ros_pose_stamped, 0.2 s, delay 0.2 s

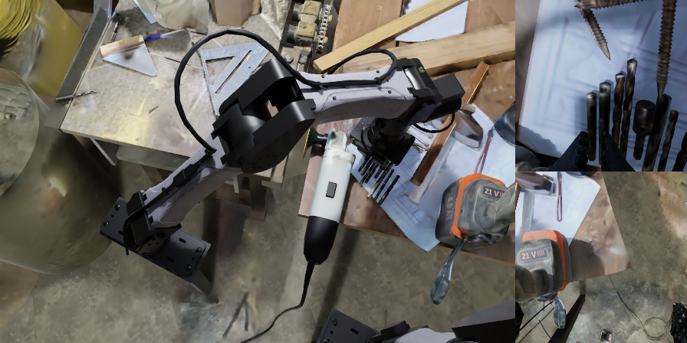R 273 -394 302, 44 2 -90, -1 -100 -2, 94. L 340 -76 30, 1 0 -100, -16 -99 -1, 12. Camera -70 -31 801, 33 17 -93, 46 -89 0
right_pose: {position: {x: 0.2731, y: -0.3944, z: 0.3021}, orientation: {x: -0.974, y: 0.007, z: -0.227, w: 0.010}}
right_gripper: {position: 0.0940}
left_pose: {position: {x: 0.3401, y: -0.0764, z: 0.0302}, orientation: {x: -0.997, y: 0.078, z: -0.003, w: 0.002}}
left_gripper: {position: 0.0115}

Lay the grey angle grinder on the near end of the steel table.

right_pose: {position: {x: 0.2729, y: -0.3942, z: 0.3023}, orientation: {x: -0.974, y: 0.007, z: -0.227, w: 0.010}}
left_pose: {position: {x: 0.3271, y: -0.0709, z: 0.1089}, orientation: {x: -0.998, y: 0.062, z: -0.001, w: 0.004}}
left_gripper: {position: 0.0322}
